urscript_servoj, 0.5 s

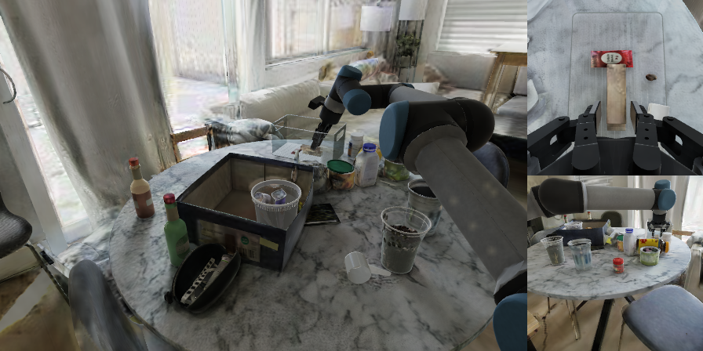R joints -213 -13 18 -107 -72 -53, 914 -339 53, 34 15 -93, 38 -93 -1, 35. Camera 107 520 520, 71 -53 -46, -61 -79 -3
servoj([-3.7127, -0.2348, 0.3093, -1.8636, -1.2622, -0.9228])
rq_move(151)

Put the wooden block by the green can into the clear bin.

servoj([-3.7528, -0.4682, 0.5113, -1.8263, -1.2549, -0.9642])
rq_move(44)
